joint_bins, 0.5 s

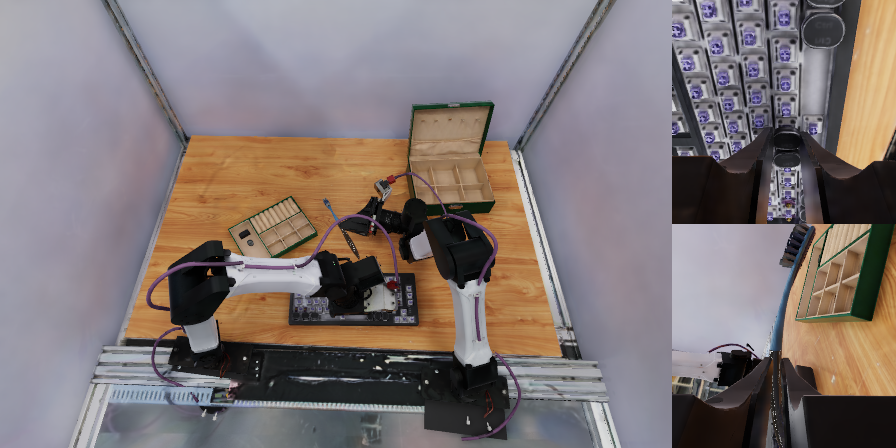R joints 22 131 59 77 -60 75, 360 17 97, 13 99 4, 32 -1 -95, 8. L joints -66 102 68 -40 1 19, 147 -7 41, 8 -26 -96, -99 -9 -6, 19. Camera -146 -47 954, 50 9 -86, 13 -99 -3

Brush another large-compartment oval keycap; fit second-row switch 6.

128 128 128 128 128 128 0 129 126 131 123 130 128 89
